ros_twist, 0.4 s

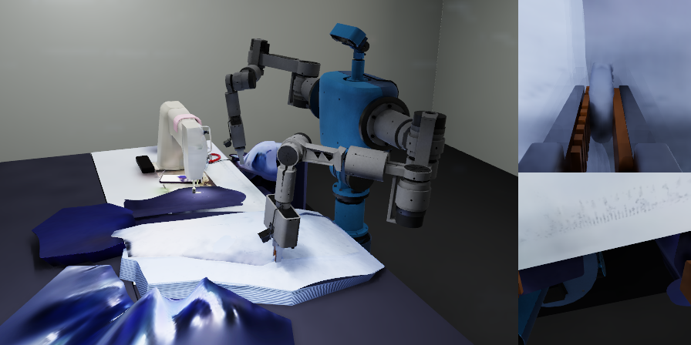R 279 -347 105, -13 0 -99, -24 -97 3, 68. L 416 369 72, 6 -9 -99, -1 -100 9, 8. Camera 944 1677 822, -32 -88 -34, -94 34 0

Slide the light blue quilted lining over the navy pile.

right_twist: {linear: {x: 0.000, y: 0.000, z: 0.000}, angular: {x: 0.00, y: 0.00, z: 0.00}}
right_gripper: {position: 0.068}
left_twist: {linear: {x: 0.019, y: -0.055, z: 0.002}, angular: {x: -0.04, y: -0.01, z: -0.02}}
left_gripper: {position: 0.000}
